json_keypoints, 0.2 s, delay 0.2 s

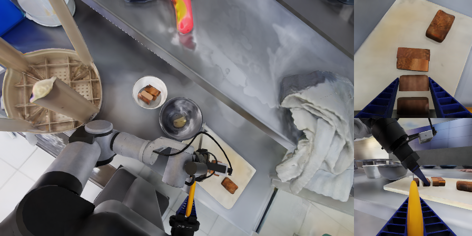R 150 -124 33, 91 37 17, 37 -93 0, 19. L 299 -114 31, 24 -60 -77, -93 -38 0, 56. Camera 213 147 760, 24 -5 -97, 56 -81 18
{"right": {"points": [40.7, -168.0, 12.8, 143.1, -105.8, 33.5, 157.7, -142.0, 33.4]}, "left": {"points": [270.1, -42.9, 122.6, 263.9, -128.8, 30.7, 334.6, -99.9, 30.7]}}

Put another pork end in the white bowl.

{"right": {"points": [40.7, -168.0, 12.8, 146.6, -114.5, 33.5, 154.1, -133.1, 33.5]}, "left": {"points": [270.2, -43.0, 123.5, 268.0, -127.3, 31.6, 330.7, -101.7, 31.6]}}
